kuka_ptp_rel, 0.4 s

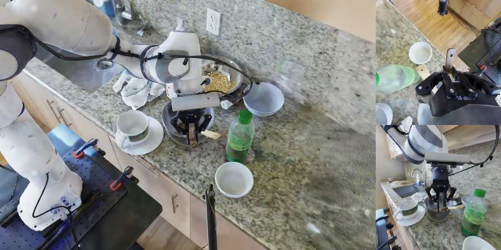R joints -8 1 -19 -134 -34 122 -53, 363 -300 349, -33 -37 -87, -73 68 -1, 22. Camera -66 -632 1181, 45 37 -81, 63 -78 -1

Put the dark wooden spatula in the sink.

PTP_REL {A1 0.37, A2 -6.88, A3 0.29, A4 3.43, A5 2.47, A6 -7.84, A7 -7.40}
GRIP(0.0)
